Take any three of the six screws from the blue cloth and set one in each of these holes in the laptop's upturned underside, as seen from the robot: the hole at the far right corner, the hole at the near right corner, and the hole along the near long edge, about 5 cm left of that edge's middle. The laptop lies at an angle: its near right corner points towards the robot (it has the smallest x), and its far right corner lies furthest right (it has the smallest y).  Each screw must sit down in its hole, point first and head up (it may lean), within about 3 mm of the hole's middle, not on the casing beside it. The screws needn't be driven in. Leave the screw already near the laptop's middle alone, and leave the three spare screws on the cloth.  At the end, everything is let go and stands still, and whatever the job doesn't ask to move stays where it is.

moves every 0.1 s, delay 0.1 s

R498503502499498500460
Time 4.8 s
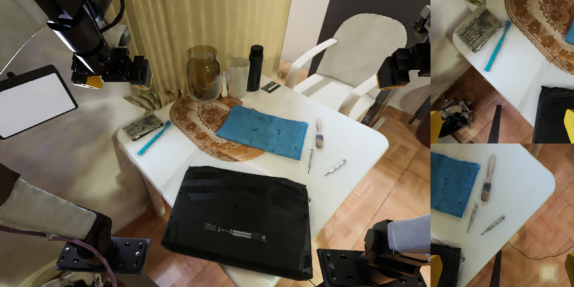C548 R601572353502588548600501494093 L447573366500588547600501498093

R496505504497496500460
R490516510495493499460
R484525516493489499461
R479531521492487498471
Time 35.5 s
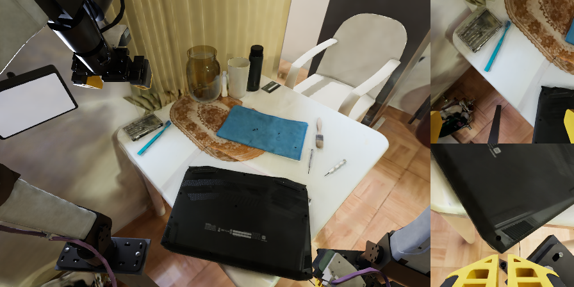C548 R553636279460572557568482571003 L448573366500588547600501498093

hold
R498501503502500501500
R495502506505500504500
R492503508506500505500
R490502508506499507500
R489501506505499508500
R490501505505499508500
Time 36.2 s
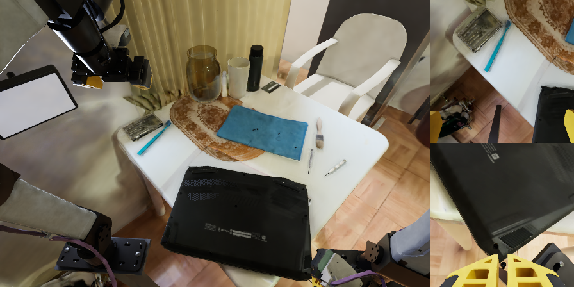C548 R552637281457567560568480571003 L448573366500588547600501498093

R490501505505500507500
R491501505504500506500
R492501504503500506500
R493501504502501505500
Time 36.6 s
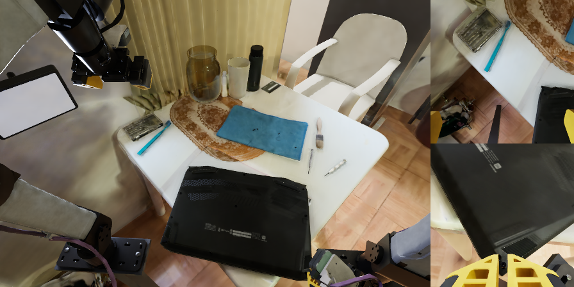C548 R550638282453562563568480571003 L448573366500588547600501498093

R495501504502501504500
R495500503502501503500
R497500503
R497500503
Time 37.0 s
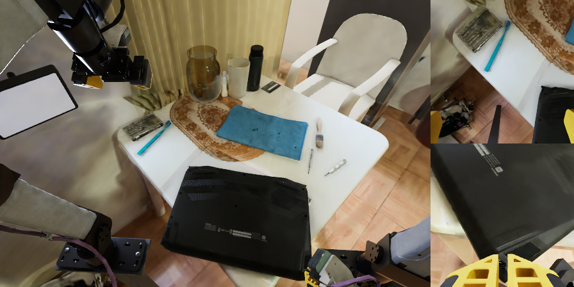C548 R549639282451560563568481571003 L448573366500588547600501498093

R498500503
R498501503
R498501502
R499501502
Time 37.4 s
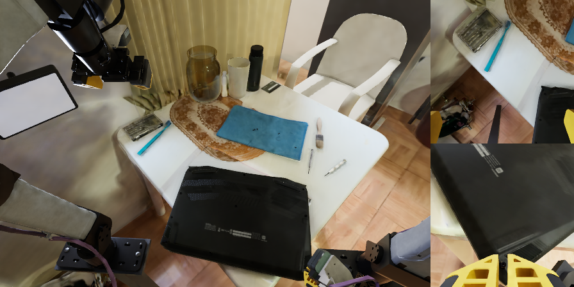C548 R548639282450559564568481571003 L448573366500588547600501498093

R499500502
R499500502
R499500502
R499499502
R499499502
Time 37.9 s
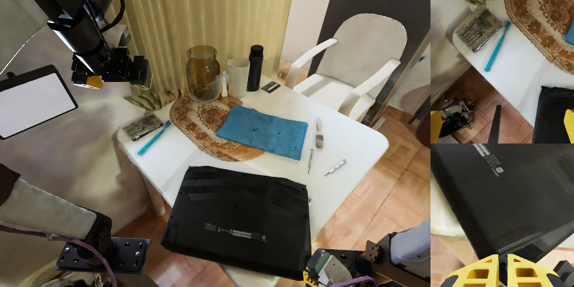C548 R548640283450559564569481570003 L448573366500588547600501498093

hold
hold
hold
hold
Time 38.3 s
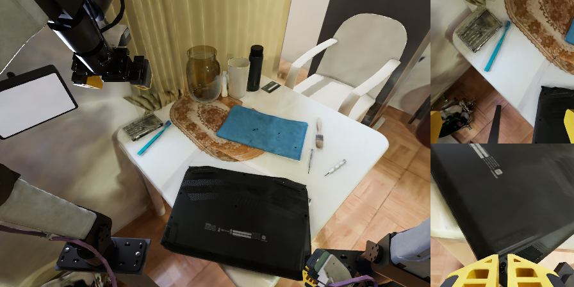C548 R548639283450558564569482570003 L448573366500588547600501498093

hold
R501501500
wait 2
R501501499
R500502499
R500502499
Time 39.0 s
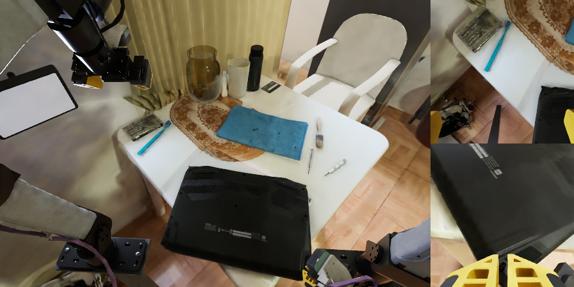C548 R548640283451558565569481570003 L448573366500588547600501498093

R500502499
R500502499
R500502499
R500502499
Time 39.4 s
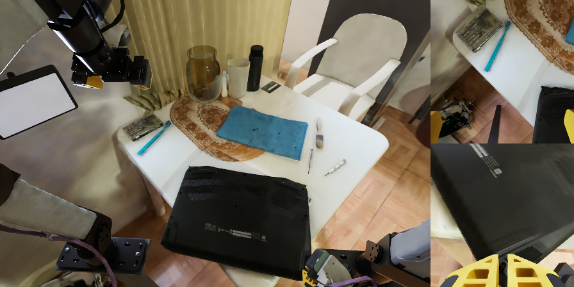C548 R548640283451558565569481570003 L448573366500588547600501498093

R500502499
hold
hold
hold
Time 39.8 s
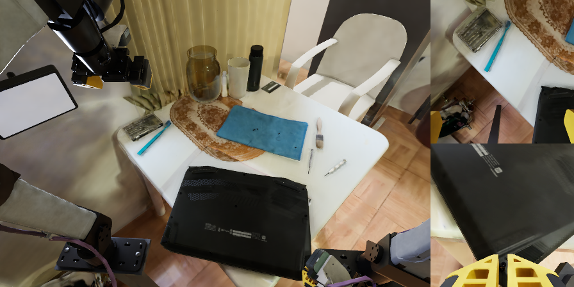C548 R548640283451558565569481570003 L448573366500588547600501498093

R500501499
R501501500
R501502500
hold
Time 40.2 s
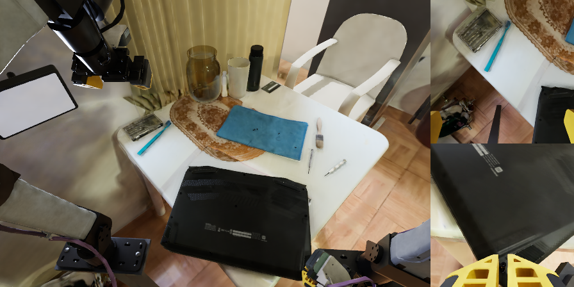C548 R548641283451558565569481570003 L448573366500588547600501498093

hold
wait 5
R500501499
hold
R500501499
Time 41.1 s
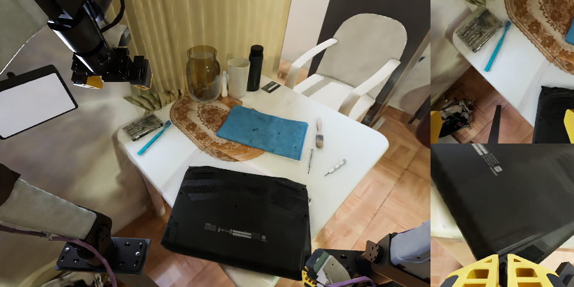C548 R548641283451558565569481570003 L448573366500588547600501498093

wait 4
R501501499
hold
hold
hold
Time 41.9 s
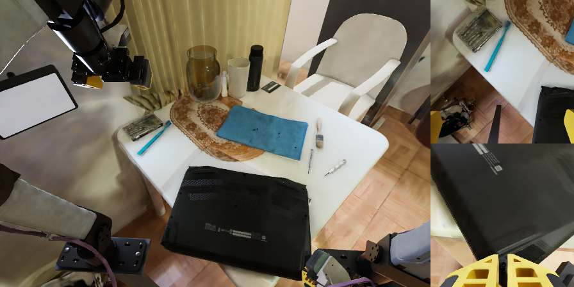C548 R548641283451558565569481570003 L448573366500588547600501498093

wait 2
R500501499499500500507
R500500499499500500507
R500500499499500500505
hold
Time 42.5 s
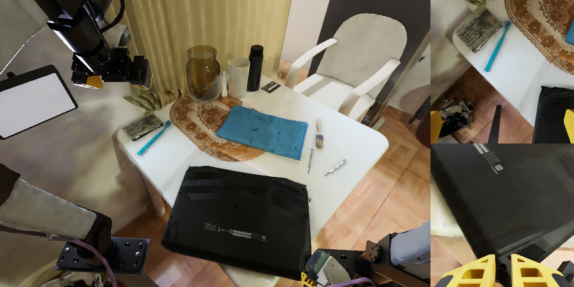C548 R548641283451558565569481570008 L448573366500588547600501498093

hold
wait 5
R500495500
R500491500
R499484501501500499507
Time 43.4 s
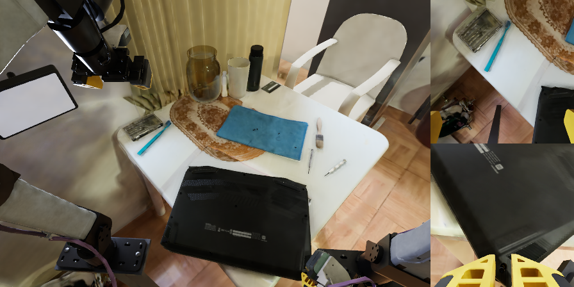C548 R548641282450559564569483570008 L448573366500588547600501498093

R499478502502500498507
R499481503503500498500
R500486504504500497500
R502492506506500496500
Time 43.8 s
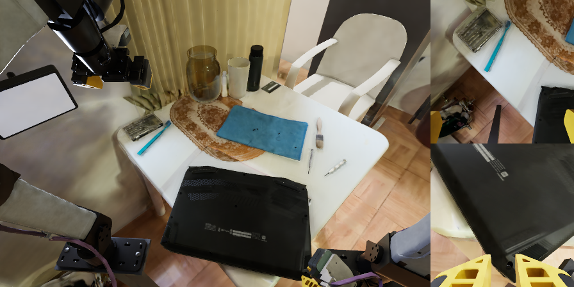C548 R547637281449560561570487571014 L448573366500588547600501498093

R501494505506500497500
R501495504505500497500
R500495504504500498500
R500496503504500498500
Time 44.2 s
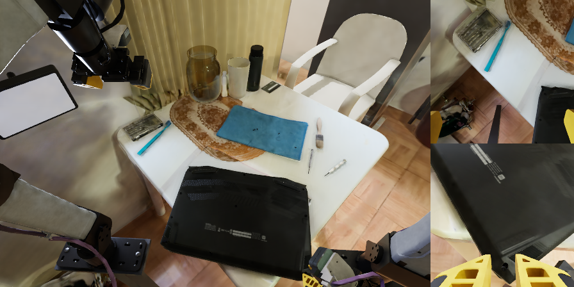C548 R548636282449560562569485570014 L448573366500588547600501498093

R500497503503500498500
R500498502
hold
hold
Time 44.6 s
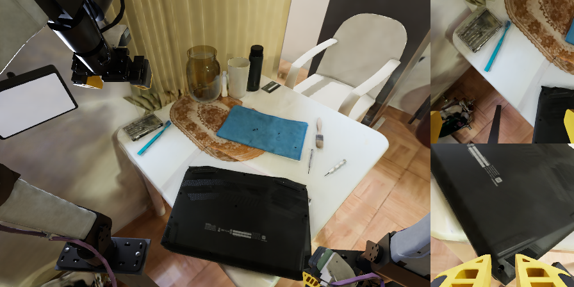C548 R548635282451559564569482570014 L448573366500588547600501498093

hold
hold
R499495500
R499489501500501500500
R500485504498506499500
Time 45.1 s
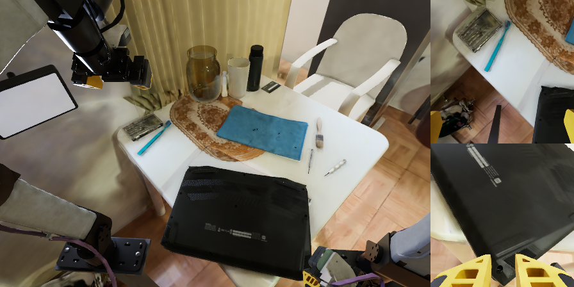C548 R548635283451559564569481570014 L448573366500588547600501498093

R501484508497511498500
R504485518495517496500
R507487525493520493500
R509489532492522492500
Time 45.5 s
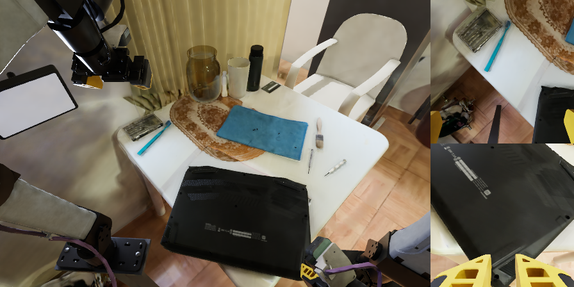C548 R547630286461561569578482560014 L448573366500588547600501498093

R510491533491522492500
R509494534490520492500
R508496534489519493500
R505498535488518495500
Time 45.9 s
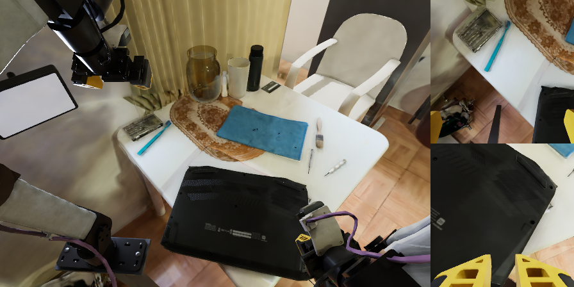C548 R550626299488568572591479535014 L448573366500588547600501498093

R501499534487517498500
R494502519489509501500
R489502520489508504500
R487502525489510506500
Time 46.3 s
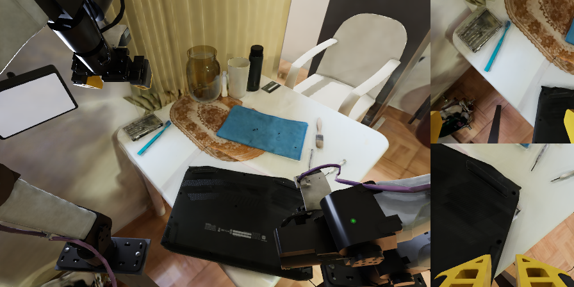C548 R555625311511574566595473515014 L448573366500588547600501498093

R486501523491510507500
R484503526492509508500
R483504529491510508500
R485503528493510509500
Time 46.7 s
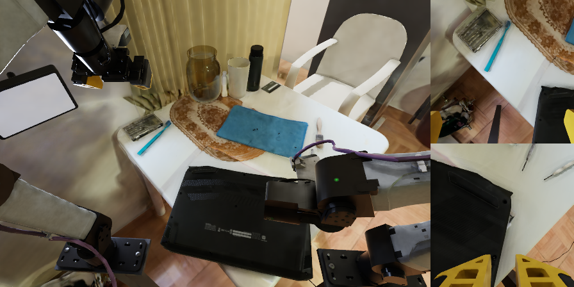C548 R556625319522580556596473502014 L448573366500588547600501498093

R483503531494510510500
R483504535493511511500
R483503533495511511500
R483503537496512511500
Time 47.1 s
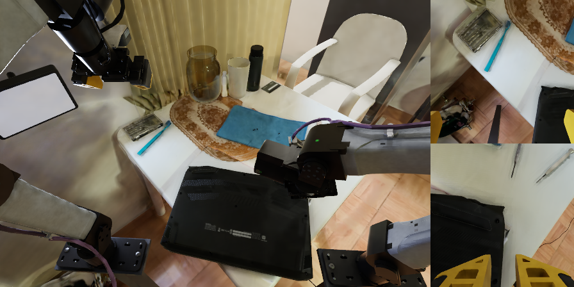C548 R557626329530584544595473487014 L448573366500588547600501498093

R483504539496513512500
R484504536497512512500
R485505539497513512500
R485505540497514513500
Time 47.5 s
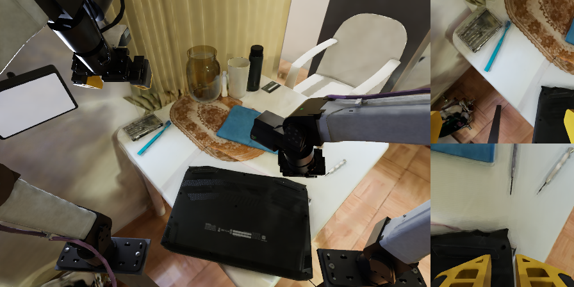C548 R557627340534588533593474473014 L448573366500588547600501498093

R486504538498513512500
R489506538497514512500
R489507538496515512500
R490506535497514511500
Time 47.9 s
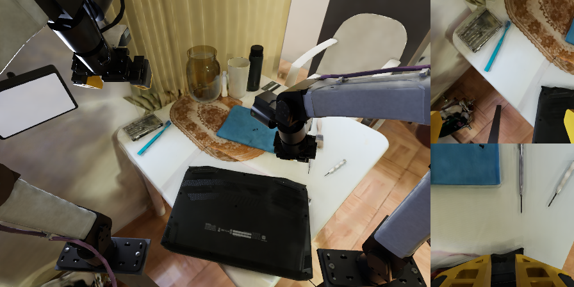C548 R556627350533591525590478461014 L448573366500588547600501498093

R492508536497515511500
R493508535497517512500
R492507532498516511500
R493510534498518512500
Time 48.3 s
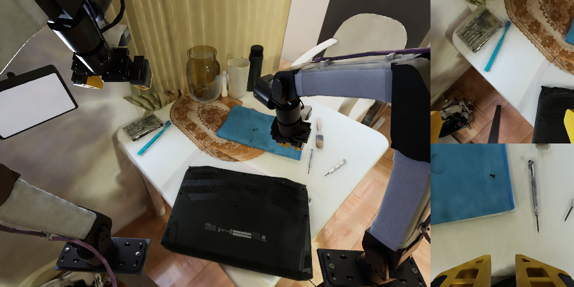C548 R556629364529595514583482447014 L448573366500588547600501498093

R492511534497519513500
R492510531498517512500
R493512533499519513500
R493513533498520513500
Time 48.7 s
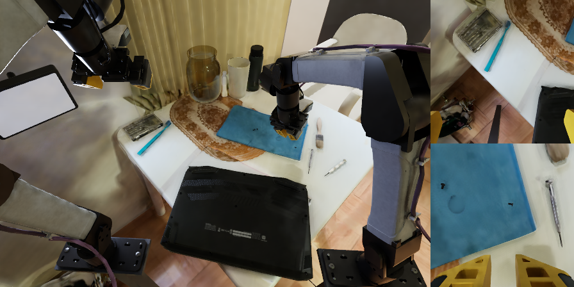C548 R557631376523597507574487435014 L448573366500588547600501498093

R491512530499517512500
R492515529500518512500
R492515523500517512500
R490514525501517512500
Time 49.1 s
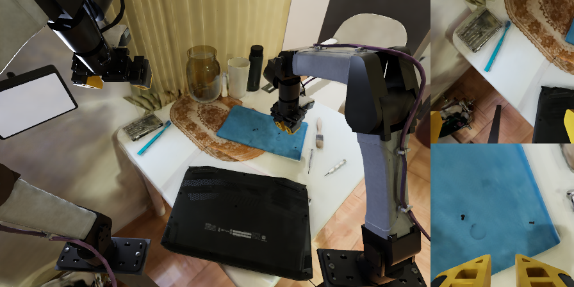C548 R558634385516599502564491423014 L448573366500588547600501498093

R491512520501514510500
R490513516501512510500
R490513514501511509500
R490513514502511509500
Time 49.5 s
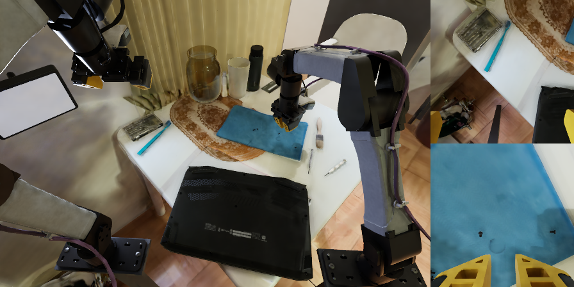C548 R558637391510599501555495417014 L448573366500588547600501498093

R491513515502511509500
R491511513502509508500
R490511514503508508500
R489512513504508507500
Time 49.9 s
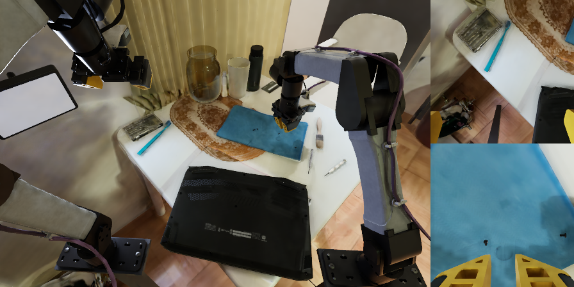C548 R558639392507600499549496413014 L448573366500588547600501498093

R489513513504508507500
R489513514505507507500
R490513513504506506500
R491512512504505506500
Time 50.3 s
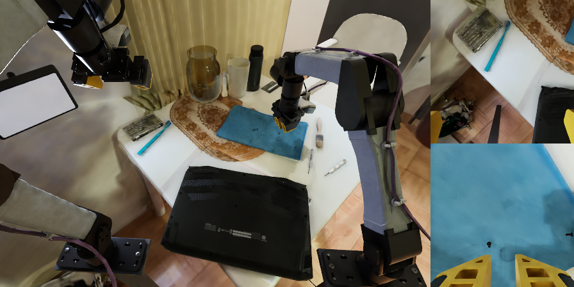C548 R558640393505600499545497411014 L448573366500588547600501498093

R491512510503504505500
R491511510503503505500
R491510510503503505500
R491510510504503505500
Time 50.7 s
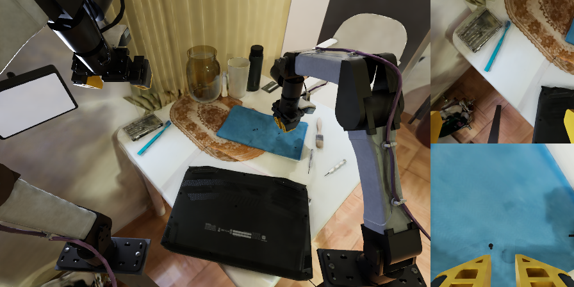C548 R558641394504600499544497410014 L448573366500588547600501498093

R492508509504503504500
R494505507503502503500
R496504503
R498503501
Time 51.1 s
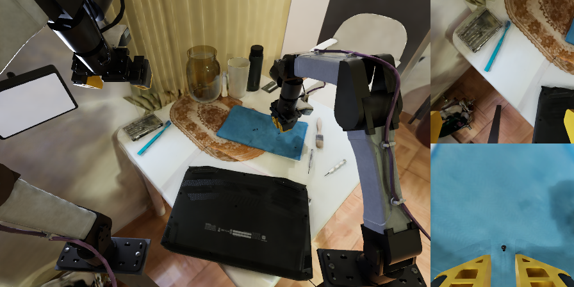C548 R556642396501600502542501409014 L448573366500588547600501498093

R500502499
R500501498
R501501498
hold
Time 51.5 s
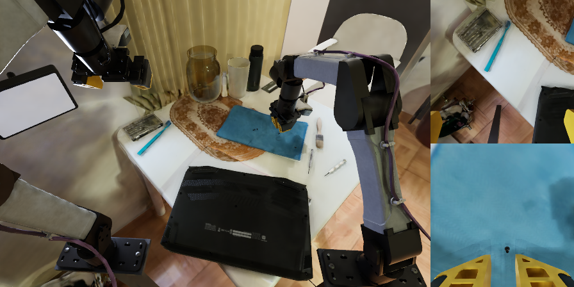C548 R556643396500600502541502409014 L448573366500588547600501498093

hold
R501501499500499500500
R502502499500498500500
R503502500500497500500
R503500502501496500500
R503500503501496500500
R503500502501496500500
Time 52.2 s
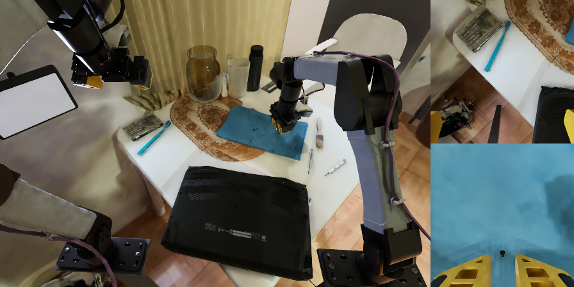C548 R556644396500600501542501409015 L448573366500588547600501498093

R503500502501497500500
R502501502501497500500
R502500502
R502500503
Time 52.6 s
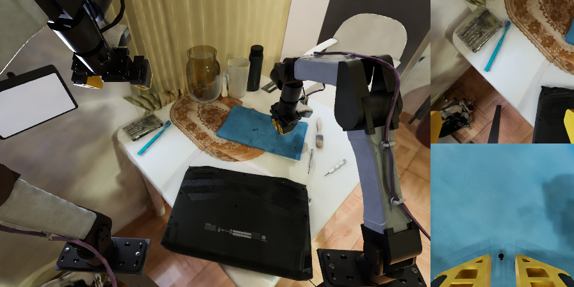C548 R556645395500600501543501410015 L448573366500588547600501498093

R502500502
R501500503
R501500502
R501500502
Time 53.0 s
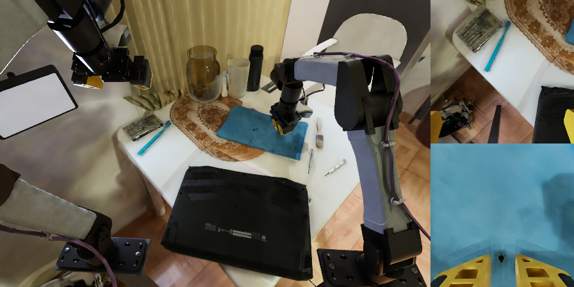C548 R556645395500600501543501410015 L448573366500588547600501498093

R502500502
R501500502
R501499502
R501499502
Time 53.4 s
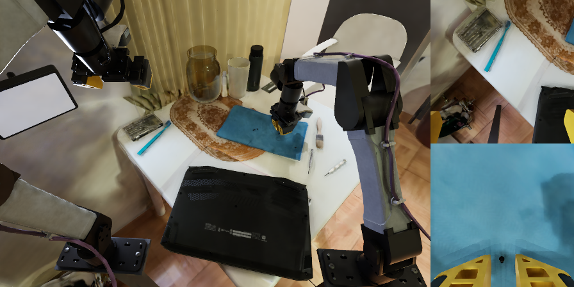C548 R556645396500600502543502410015 L448573366500588547600501498093

R501499501
R501499501
hold
hold
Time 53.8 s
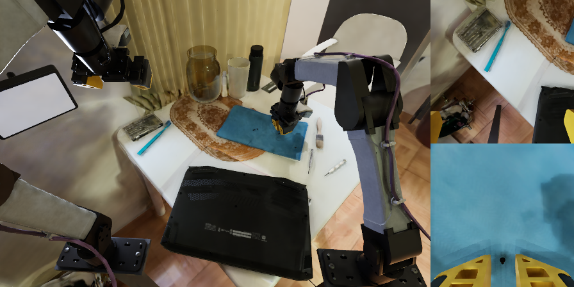C548 R557645396500600502545502411015 L448573366500588547600501498093

hold
R500500500
hold
hold
R500501500
hold
hold
hold
R500501500
hold
R500502500
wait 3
R500502500
R500502500
R500502500
R500502500
R501503500
R500503500
R500503499
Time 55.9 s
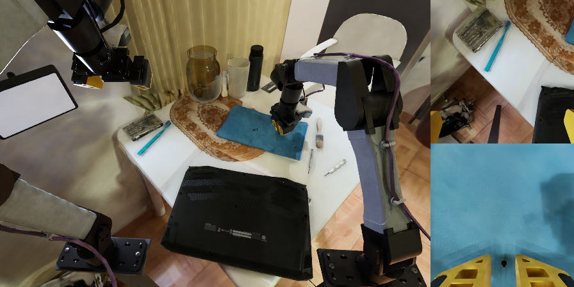C548 R557646396500600503545502411015 L448573366500588547600501498093

R501502499
R500501500
R500500501
R500500501
